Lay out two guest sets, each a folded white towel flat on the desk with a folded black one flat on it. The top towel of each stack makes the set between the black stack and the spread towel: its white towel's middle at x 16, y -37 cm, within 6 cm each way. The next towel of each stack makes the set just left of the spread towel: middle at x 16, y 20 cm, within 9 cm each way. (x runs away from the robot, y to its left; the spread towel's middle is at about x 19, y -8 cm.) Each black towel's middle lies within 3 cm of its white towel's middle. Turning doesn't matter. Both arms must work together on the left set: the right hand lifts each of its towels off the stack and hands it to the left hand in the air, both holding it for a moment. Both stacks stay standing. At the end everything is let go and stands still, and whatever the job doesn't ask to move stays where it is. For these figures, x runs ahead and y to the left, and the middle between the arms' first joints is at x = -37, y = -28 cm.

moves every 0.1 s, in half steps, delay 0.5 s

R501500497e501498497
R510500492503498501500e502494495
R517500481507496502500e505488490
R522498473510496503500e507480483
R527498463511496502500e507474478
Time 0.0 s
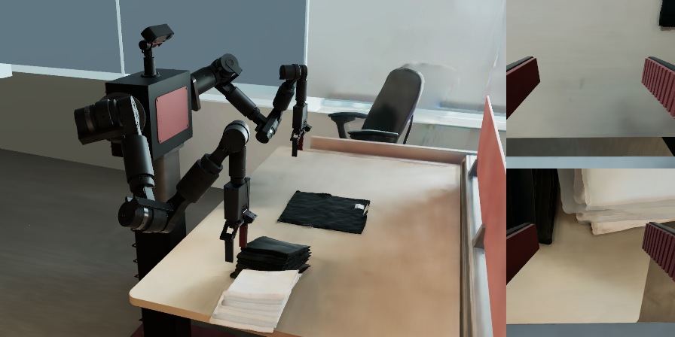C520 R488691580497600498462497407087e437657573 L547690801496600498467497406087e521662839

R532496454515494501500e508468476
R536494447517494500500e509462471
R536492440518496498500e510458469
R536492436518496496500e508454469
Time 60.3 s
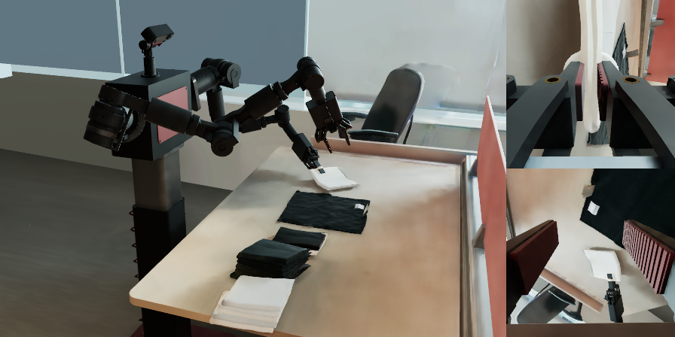C520 R575645691538583541409542499059e476616645 L576712802543541420520409463009e459679855

L488498519
L486500526
L486500526
L488500526
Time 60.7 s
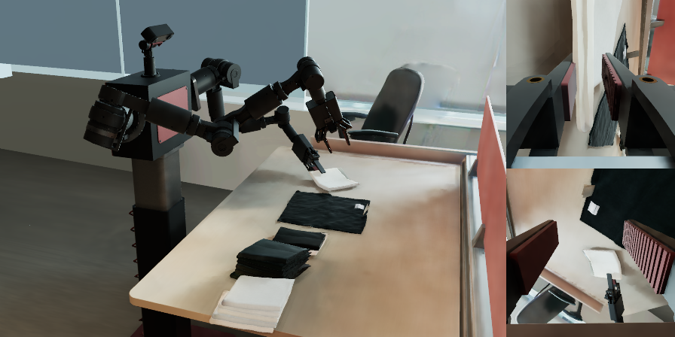C520 R575645691538583541409542499059e476616645 L576712801543541420519409463027e459678855

L488500521
L490494520500500500511
L490486520500500500511e487486524
L488482521500500500509e487484528
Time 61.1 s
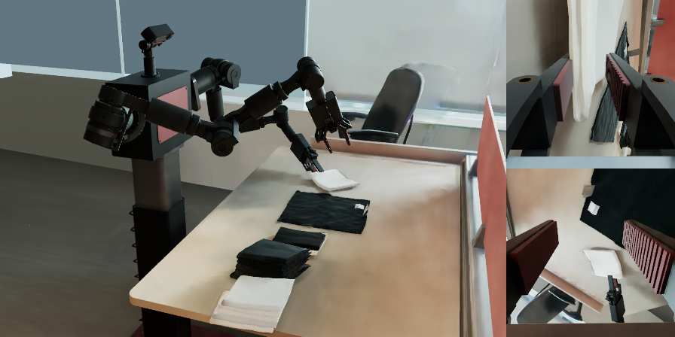C520 R575645691538583541409542499059e476616645 L574712804543541420519409463028e457678856

L490486519
L494482513500500500516
L497476510500500500516
L496472508500500500512
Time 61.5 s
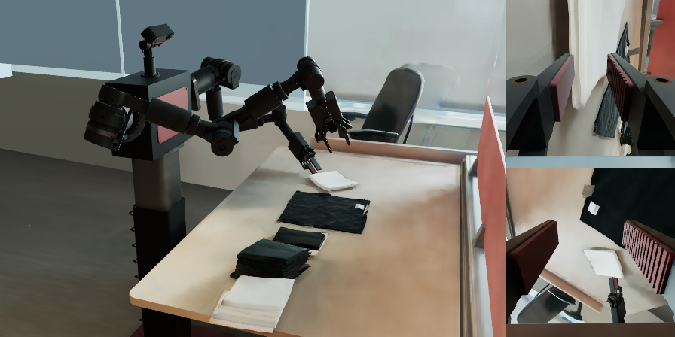C520 R575645691538583541409542499059e476616645 L572710809543541420519409464037e456676859

L496476506
L497488503e492490513
Le495492510
hold
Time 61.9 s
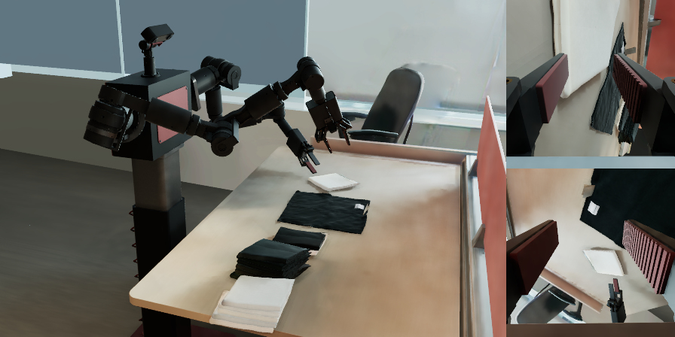C520 R575645691538583541409542499059e476616645 L570707811543541420519409464052e454674862

hold
hold
R500502494e501504496
R499512475503496501500e501514485
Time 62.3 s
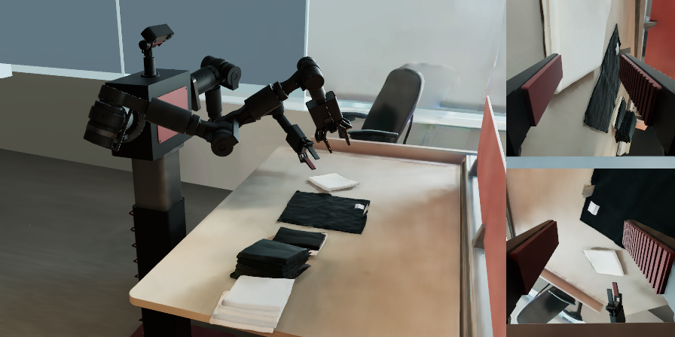C520 R575645691538583541409542499059e476616645 L570703812543541420519409464053e454673864

R497526450504492501500e502528470
R493542422504492501500e500544453
R488554396504490501500e497556439
R481562375506486498500e493564426
R471566355504486494500e484574414
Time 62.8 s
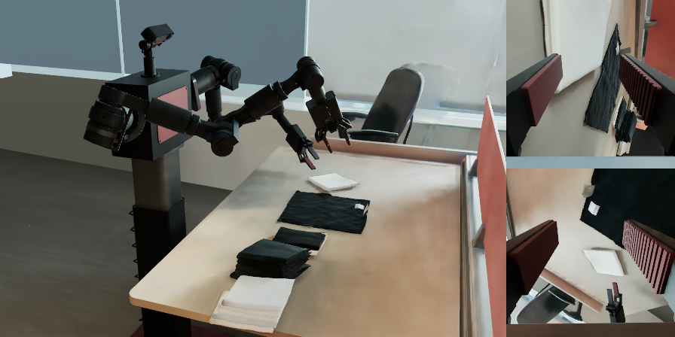C520 R575645689538583542410543497059e476617642 L570703812543541420519409464053e453673864

R459568338501484491500e475578407
R445568329496482489500e464578400
R430566323493482486500e452578396
R416562324488478483500e441574396
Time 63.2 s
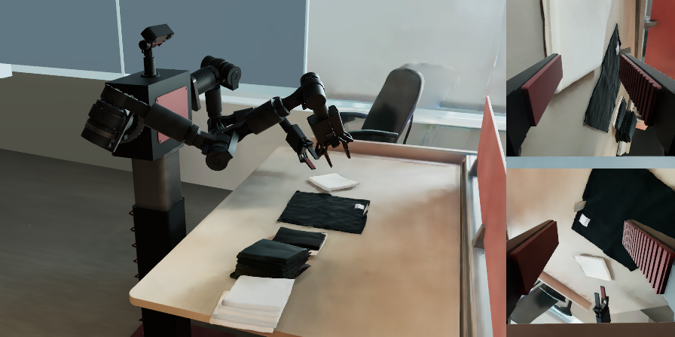C520 R572656670534581548411544489059e475627631 L570703812543541420519409464053e453673864

R402554327483476483500e433566397
R392546337481476483500e427556399
R387538351477474483500e423548404
R385530369474472486500e423536411
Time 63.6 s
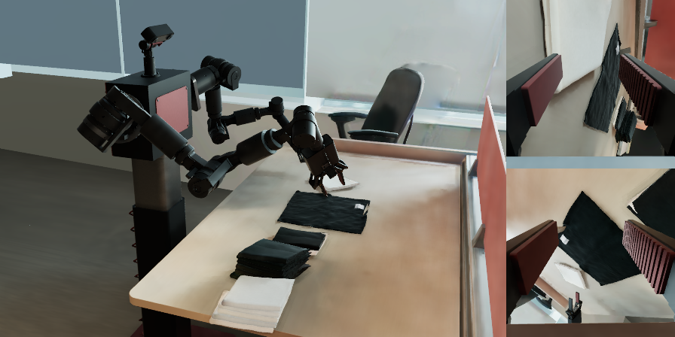C520 R561668637534579551418552474059e469642612 L570703812543541420519409464053e453673864

R387522386474470488500e426524418
R395516404475470490500e432516429
R406512423476474494500e439510441
R423506440480478497500e451504454
